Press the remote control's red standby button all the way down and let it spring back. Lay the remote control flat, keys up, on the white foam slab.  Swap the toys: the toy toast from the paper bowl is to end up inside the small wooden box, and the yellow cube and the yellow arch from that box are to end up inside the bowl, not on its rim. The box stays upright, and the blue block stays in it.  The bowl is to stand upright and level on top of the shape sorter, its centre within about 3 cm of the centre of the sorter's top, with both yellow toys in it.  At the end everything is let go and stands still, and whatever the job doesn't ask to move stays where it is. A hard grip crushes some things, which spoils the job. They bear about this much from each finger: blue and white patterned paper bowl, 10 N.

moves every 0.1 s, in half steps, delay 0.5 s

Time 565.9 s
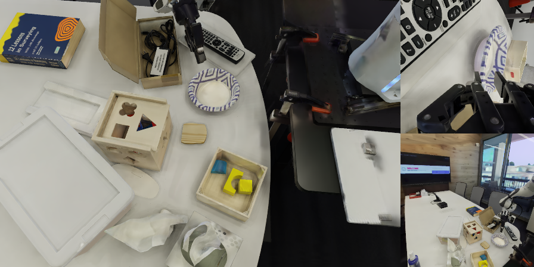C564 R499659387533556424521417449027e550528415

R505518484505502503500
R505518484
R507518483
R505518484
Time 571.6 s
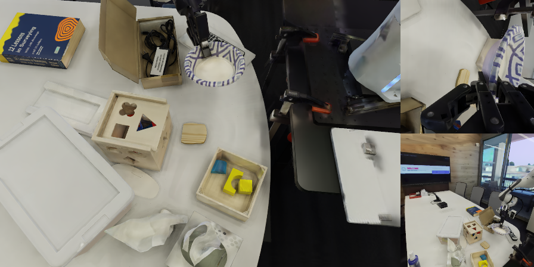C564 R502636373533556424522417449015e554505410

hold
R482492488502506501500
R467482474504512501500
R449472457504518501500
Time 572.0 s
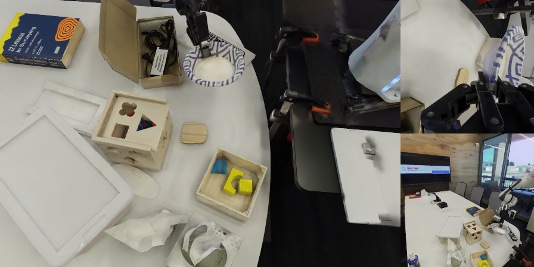C564 R501636373533556424522417448015e555505410

R440466449506520499500
R442466450506520499500
R440472449506520499500
R439476448507522500500
R440480449507522500500
R437484446506524499500
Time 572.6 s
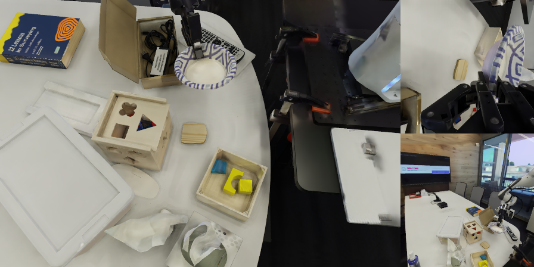C564 R494633368526557422518418446015e554503409

R434486444506524499500
R437490446506524499500
R435494445506524499500
R436498448506522499500
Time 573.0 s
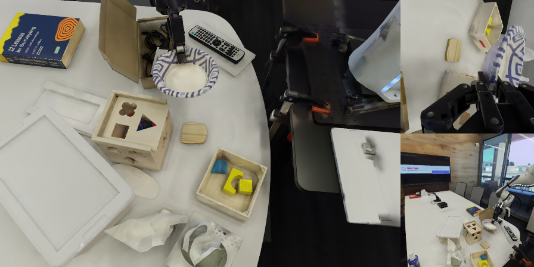C564 R484628360516559421511419442015e554500405

R443500453506520499500
R453502462504514498500
R460506469504512498500
R466508475503512499500
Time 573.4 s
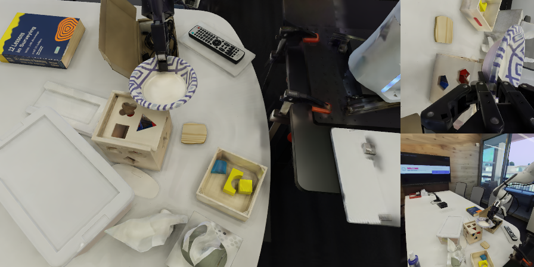C564 R475627353506560420504420440015e552498403

R468508479500510500500
R472508481500508500500
R473510482500506500500
R474510481500506500500
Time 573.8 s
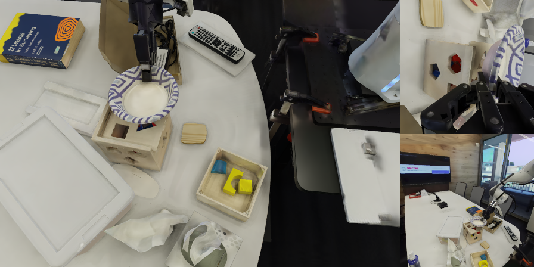C564 R467626346499562422498422438015e550498400

R474512481498506499500
R474512481498506499500
R475512483
R478510486
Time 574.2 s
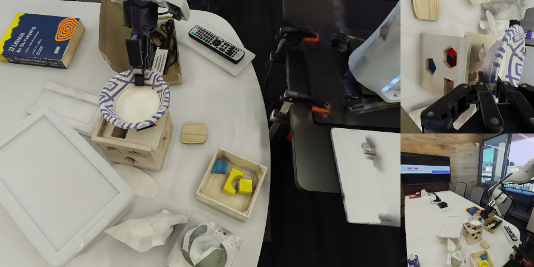C564 R463626343495563423495422437015e548498398

R481510490
R481508492
R483508493
R483508493
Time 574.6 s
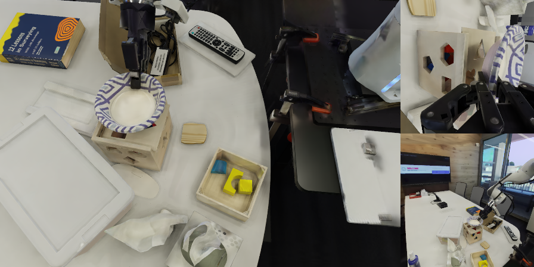C564 R461626341493564423492423437016e547498397

R483508493
R484508495
R488506497
R491504499
R497502501
hold
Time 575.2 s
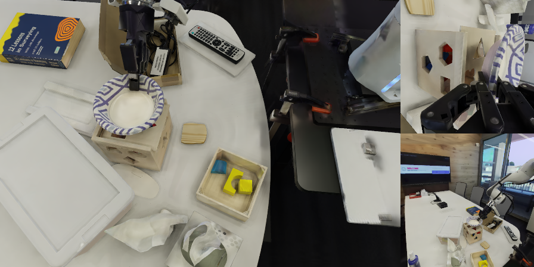C564 R460627340493564423492423437015e547499397

hold
hold
hold
hold
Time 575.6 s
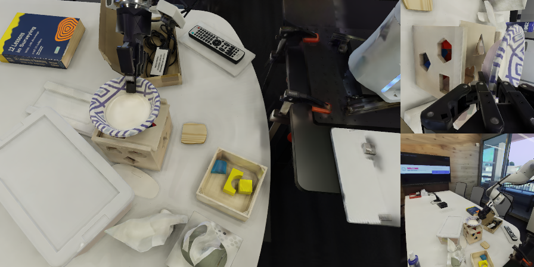C564 R458628340492563422492422438015e546501397

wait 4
R505504503
R508510503
R508510503
R508516503
R508522503
R508526503
R506524502
R504520501
R502516501499500502506
R502514501501498503506
R502510501
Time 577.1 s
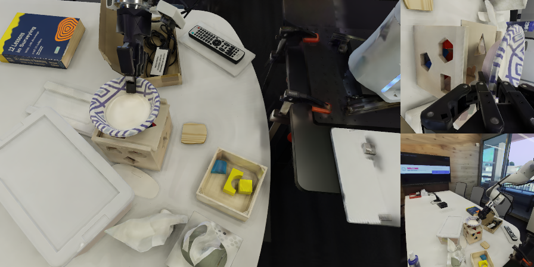C564 R459628340492563422491422438016e546501398

R500508500
R499504502
hold
hold
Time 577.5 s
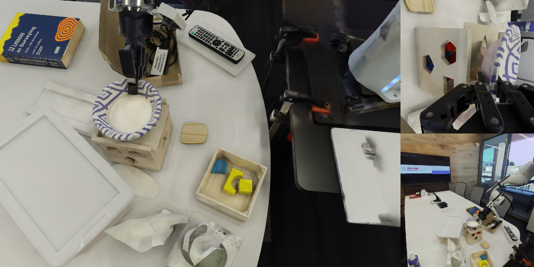C564 R459630340492563422490422438022e545502398

hold
hold
hold
hold
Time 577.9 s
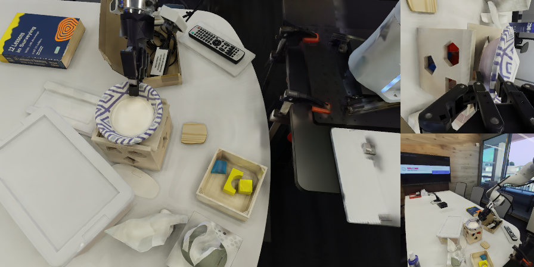C564 R460631340492563422492422438022e545503398

hold
hold
hold
R502488511
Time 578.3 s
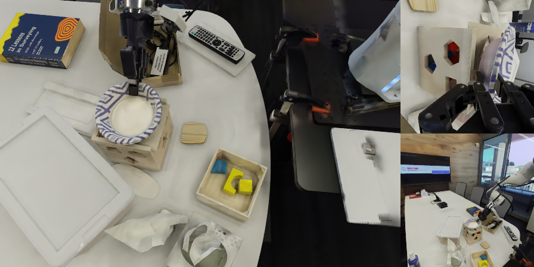C564 R459631340492563423492422438022e545503398

R503476524
R506462535
R513452542
R527446535502502497540
R539444524506504494540
R563456491514508493540
R583466461523514491536
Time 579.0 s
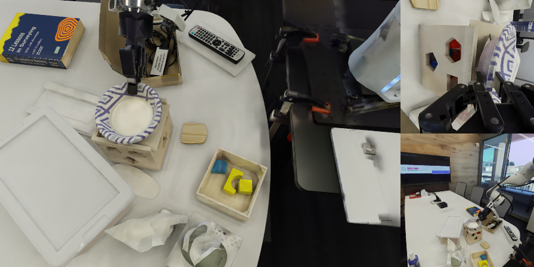C564 R458631342491563423492422437022e545502398

R586474449527518492526
R594488442528518490517
R597500444531518489507
R597508447530518491500
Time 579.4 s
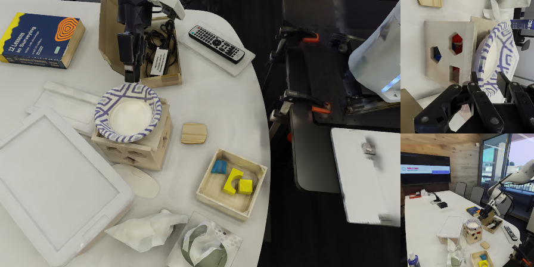C564 R459626347490565425493424435044e548497397

R597516447535520487500
R596520449539522485500
R578514463533520486500
R575514463533520486500
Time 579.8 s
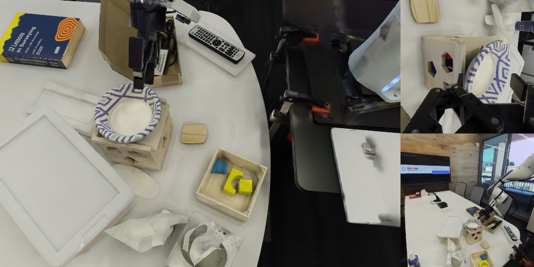C564 R467625339487572432488431429071e551490392

R574516465532522488500
R573520469532522488500
R578526465532522488500
R578528465535522487500
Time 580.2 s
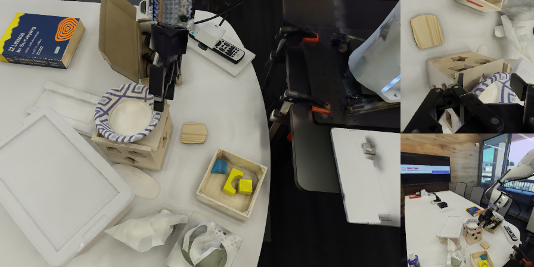C564 R480631328487584447479446419071e550484382

R576530464534522489500
R576528461535522490500
R574526460535522490500
R573524462534522492500
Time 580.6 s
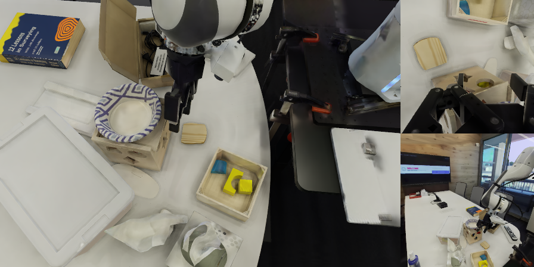C564 R487635321488590459471457414071e547483371

R568520463532522492500
R554510473523520494500
R555514471522520493500
R554518476518520490500
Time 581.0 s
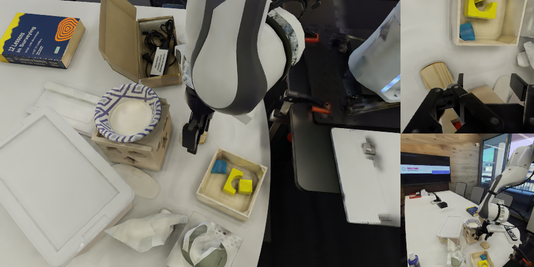C564 R497642313492597475463474411071e545483351

R549520484517518489500
R545524487515516491500
R540526490515516491500
R535528494513516492500
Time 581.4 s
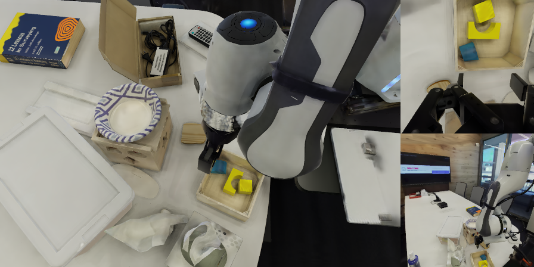C564 R506647306493600493456491411071e553484323

R530526498513514492500
R526524500510512492500
R522520503510512492500
R522518503507512493500
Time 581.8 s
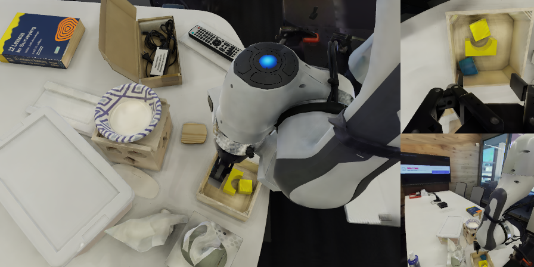C564 R512648301495600500452498412071e562485310

R524518504507510493500
R527518503507510493500
R522514507507510493500
R518512509504510493500
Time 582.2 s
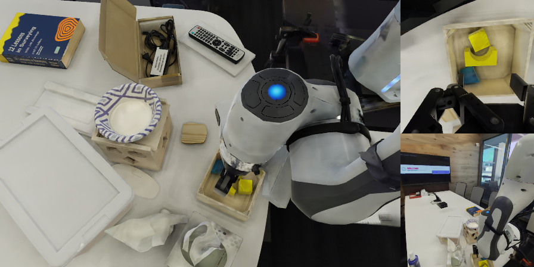C564 R515651298497600507449504414071e568488302

R516510513503508495500
R514508514502508494500
R514508514502508494500
R514508514502508494500
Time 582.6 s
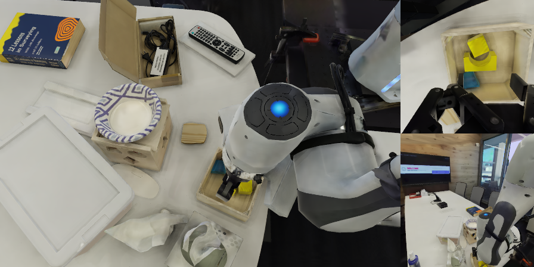C564 R517652297498600510448507415071e571489299

R512506510501506496500
R509504508
R506502506
R504500505
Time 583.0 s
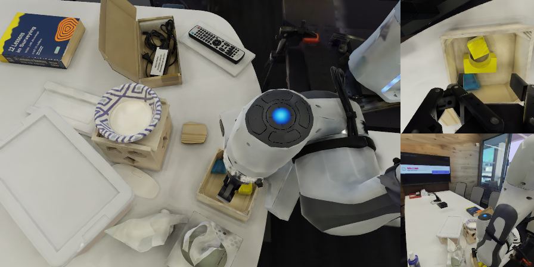C564 R517653297498599510447508416071e571490298

R503498502
R504498501
R505498496
R505498496
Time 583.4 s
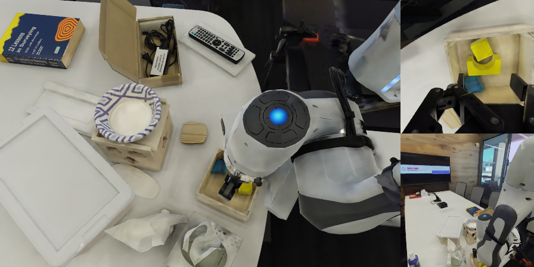C564 R518653298500599511445509417071e571491297

R503496495
R502496497
R501496498
R498496499
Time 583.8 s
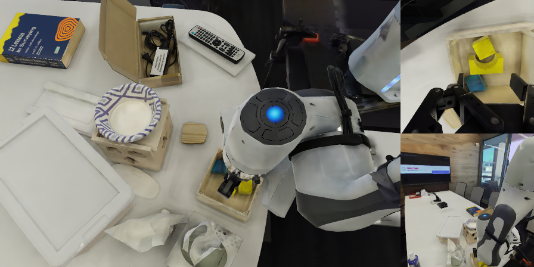C564 R518654299500599511445510417071e571491298

R498496499
R497496501
hold
hold
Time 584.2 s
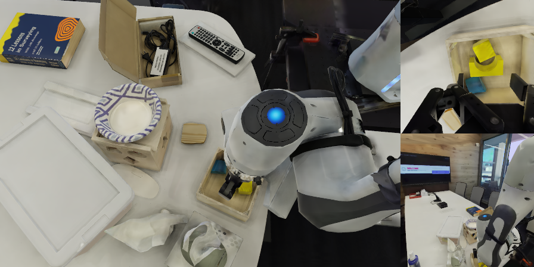C564 R519654298501599511445510417071e571491298

hold
hold
hold
R496510499498492499500
R491522499498484496500
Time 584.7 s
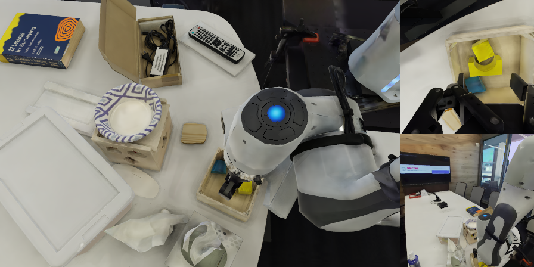C564 R519653298501599510445509417071e570490298

R488532499496478495500
R484540499496476495500
R481548500498484496500
R484558502499490497500
R487564501501494498500
R492568502
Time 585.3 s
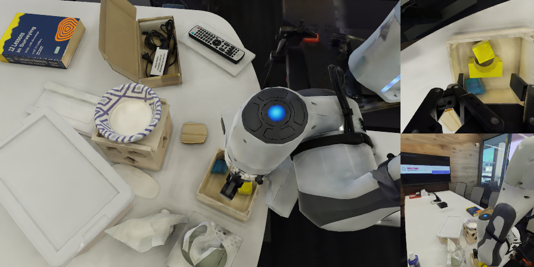C564 R519654298502600509449509414071e568490299

R492556502
R493544500
R491532499
R492524497
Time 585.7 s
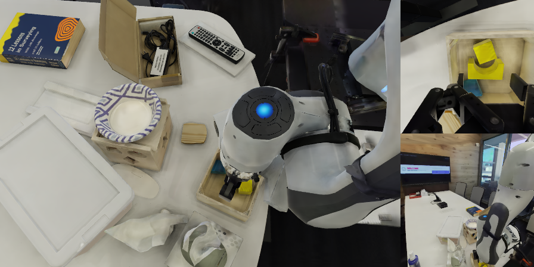C564 R518658298503600507454508411071e563492301

R491520499
R493520500
R494518501502500501460
R496514502502500501460
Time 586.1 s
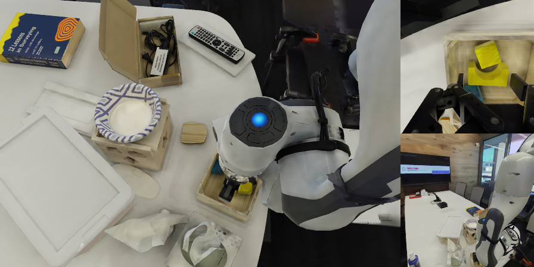C564 R518663299503600508455508411071e559497300

R497510501502500501460
R500504500502500501460
R500504500502500501460
R500504500502500501460
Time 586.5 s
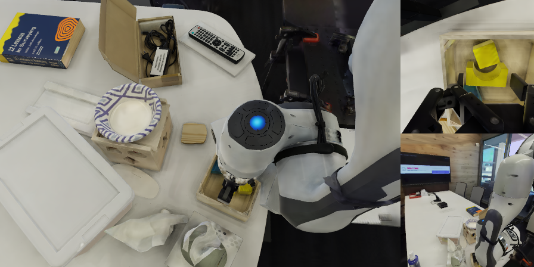C564 R517664298503600508456508411069e559498300

R500504500
R500504500
R500504500
R500504500
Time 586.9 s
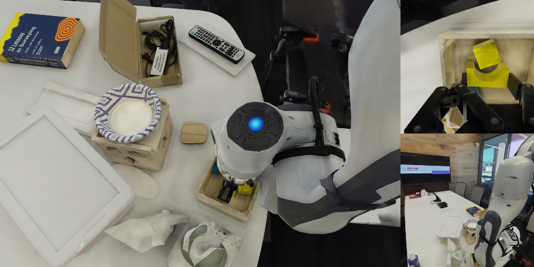C564 R517665299503600508456508411061e559499299

R498484499
R498464496
R495444497
R498426496
R489406505
R483390515496504495490
R466374533494504494490
R455362547494504494490
R448358554494504494490
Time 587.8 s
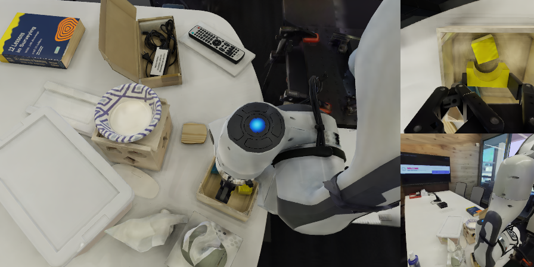C564 R514662298500600509457508410061e561497299

R448356554493506493490
R449364552493506493490
R447374551493506493490
R474410533496504492490
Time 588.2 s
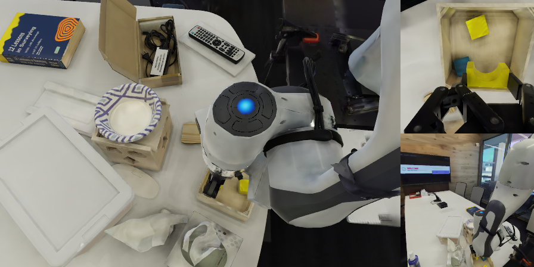C564 R505649301498600508458507410061e566489302

R497444515496504492490
R518472502498504492490
R527486499498502492490
R526490500500502493490
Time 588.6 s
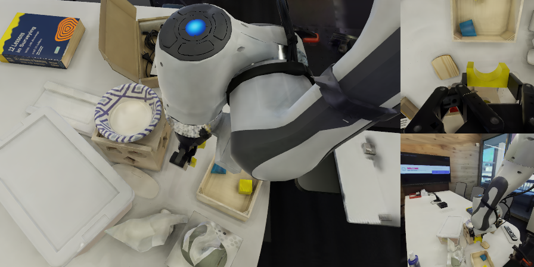C564 R492633309497600507457505410061e568481311

R526490500500502493490
R522488500499504494490
R516488501
R512488503
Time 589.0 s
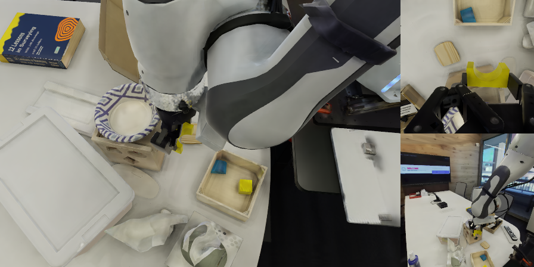C564 R487625311497600505457503410061e569476316

R508492503
R503496502
R502500501
hold
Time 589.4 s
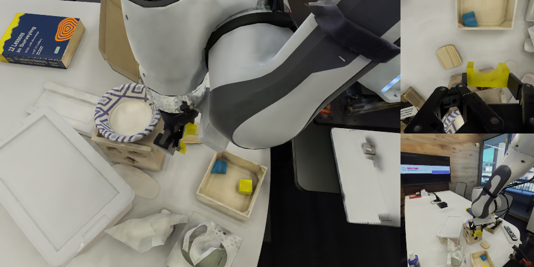C564 R489625311500600505456505410061e569476316

R497504501
R496504499
R496502499
R496502499
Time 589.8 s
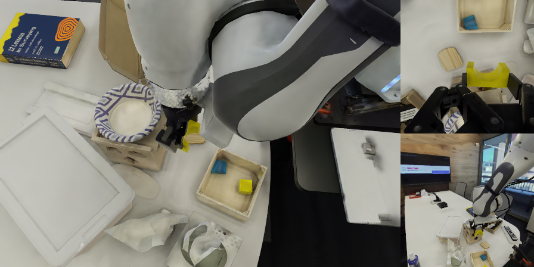C564 R491623312501600504455504411061e570474318

R496502499
R494502501
R494502501
R473492511
R451482523
R429478535
R416480543498500499490
R408484549
R431492539
R431500536498494499490
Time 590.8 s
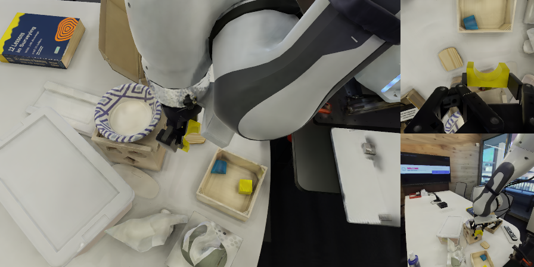C564 R489622312500600504455504411061e570474319

R427508534497492498490
R417510534497492498490
R434514524497494498490
R430520523494494498490
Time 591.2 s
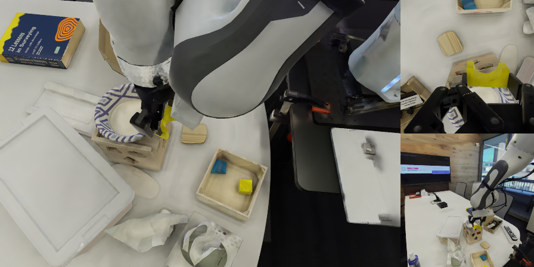C564 R477618319499600504453503412061e566476320

R425526522494494498490
R419530525492496497490
R436528517492496497490
R447542511492496497490
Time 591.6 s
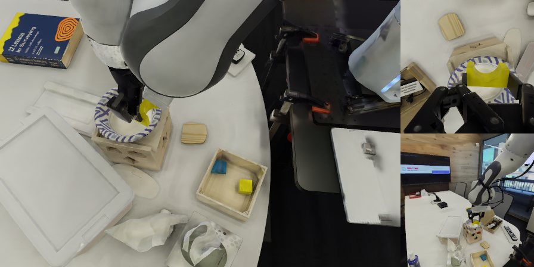C564 R468617325498600504454503411061e561478321

R458550501494494498490
R466556497494494498490
R472548496494494498490
R477544495494496498490
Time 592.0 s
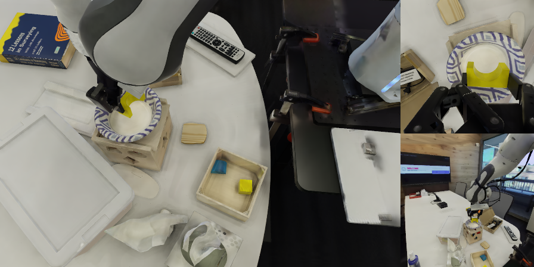C564 R458619331498600504454502411061e555483321

R481540492493496500490
R485538490493496500490
R487536491493496500490
R487534491493496500490
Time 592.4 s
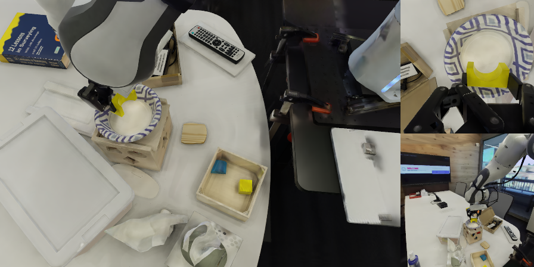C564 R454624332499600504454503411061e550487321

R486534493493496503490
R487534494493494503490
R487528494493494503490
R487522494493496503490
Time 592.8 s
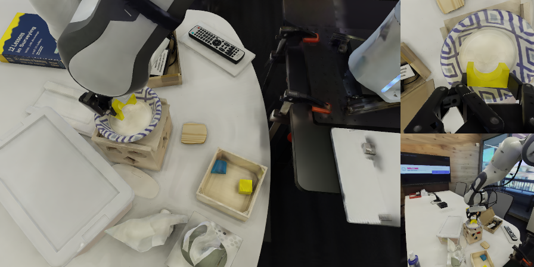C564 R453627332499600504454503411061e547490320

R486518493493496503490
R486514493493496503490
R487514491493496503490
R488514492493496503514
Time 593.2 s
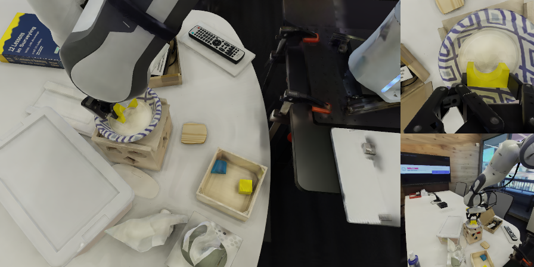C564 R454630332500600504454503411061e546492320

R491514496493496503511
R494510498496498502511
R496506499499498502505
hold
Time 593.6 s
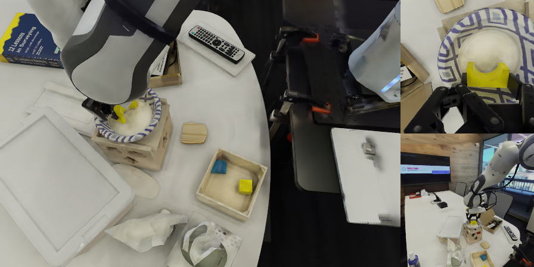C564 R453631332500600504454503411061e545493320

hold
hold
hold
hold
